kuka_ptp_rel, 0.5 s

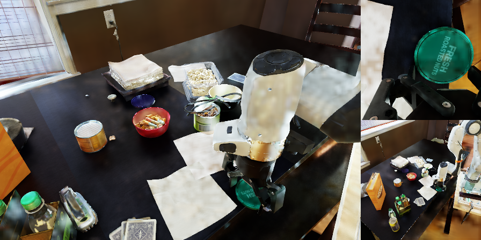R joints -2 16 14 -161 -53 175 -4, 301 142 1, 0 0 -100, -94 35 0, 88. Camera 219 491 493, 48 -63 -61, -82 -58 -4

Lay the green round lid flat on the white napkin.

PTP_REL {A1 -0.69, A2 -0.07, A3 0.82, A4 0.02, A5 0.91, A6 -0.39, A7 -0.78}
GRIP(47.6)
